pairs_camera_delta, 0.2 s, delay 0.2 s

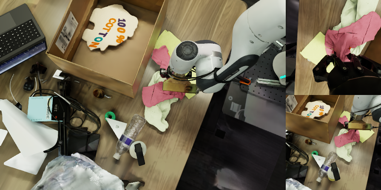R 141 -78 1140, -1 20 98, -100 -10 1, 47. Camera 1153, 1 -20 -98

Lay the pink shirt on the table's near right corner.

position x=-5 y=-10 z=-39 rotation rx=+0.0 ry=+0.4 rz=-0.2 grip=-40
